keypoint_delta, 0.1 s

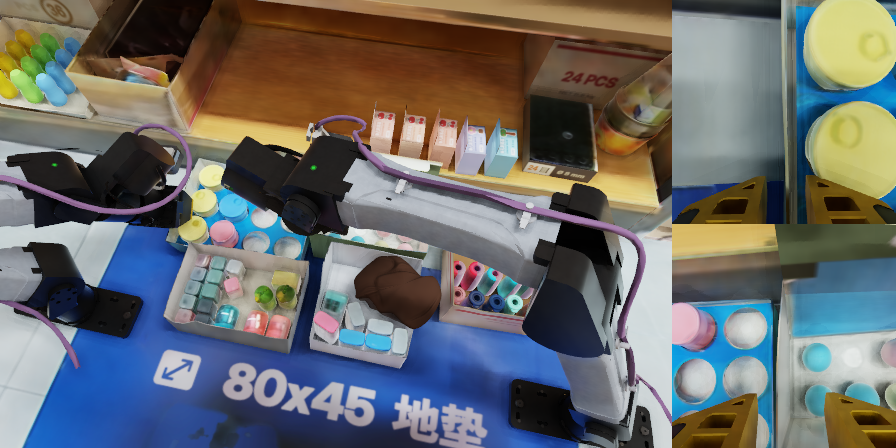R -22 563 345, 5 82 58, 97 9 -21, 29. L -272 648 381, 21 87 45, 97 -15 -17, 15. Camera 703, 0 88 47, 100 0 0

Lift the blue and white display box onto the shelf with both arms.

R500500500496500501504500499 L500500500487502502516498497
